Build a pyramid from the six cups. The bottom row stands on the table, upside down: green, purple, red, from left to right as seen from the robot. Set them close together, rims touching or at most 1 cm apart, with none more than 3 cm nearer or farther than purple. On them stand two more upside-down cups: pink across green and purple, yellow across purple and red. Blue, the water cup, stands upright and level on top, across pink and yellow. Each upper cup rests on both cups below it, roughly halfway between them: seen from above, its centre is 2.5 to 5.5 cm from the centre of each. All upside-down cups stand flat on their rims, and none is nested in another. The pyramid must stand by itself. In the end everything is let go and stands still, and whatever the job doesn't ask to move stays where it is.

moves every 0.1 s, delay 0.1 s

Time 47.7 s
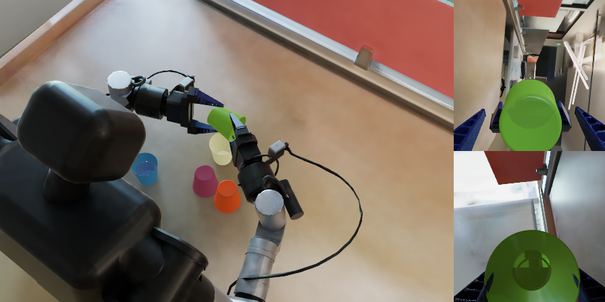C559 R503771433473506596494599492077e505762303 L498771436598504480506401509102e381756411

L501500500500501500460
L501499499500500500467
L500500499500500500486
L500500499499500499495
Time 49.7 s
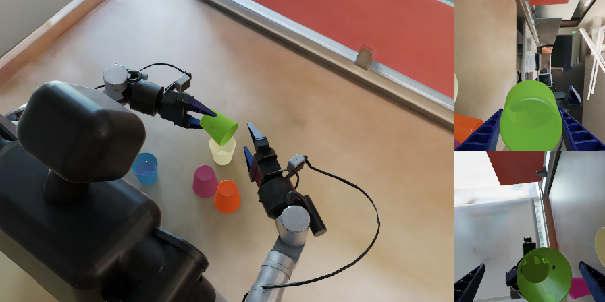C559 R515771422471505595494599492103e509760297 L493773435595515473514401493062e377752415

R514500489499498500500 L483507496517508508500
R511500491500497500500 L483506496516509508500
R509499492 L482506496516509508500
R508500494500498501500 L482507497517508508500
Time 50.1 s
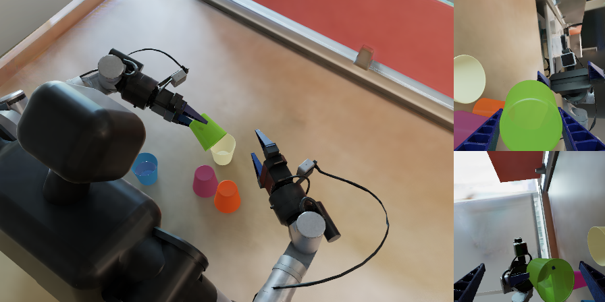C559 R519771417467505594494599492103e511758297 L485776433589533467523408468062e371746420

R507499495500497500500 L482507496517508508500
R507499495 L483507496516509508500
R506499495500498500500 L483508496516509508500e493490505
R505500495500497501500 L483509496516508507500e493491504
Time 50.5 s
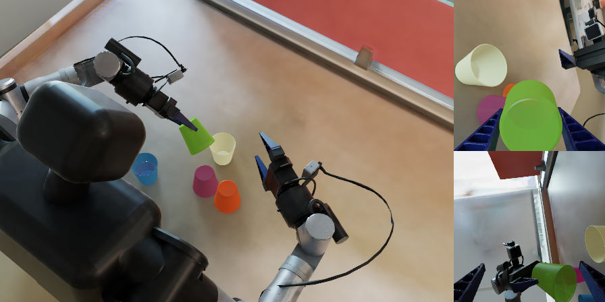C559 R521771415465505593494599492103e513757298 L479779432581549467527420447062e367740424

R506499496 L484508496516508507500
R506499497 L484511496516508508500
R504499497 L486511495517509508500
R502499498 L487513494517509508500
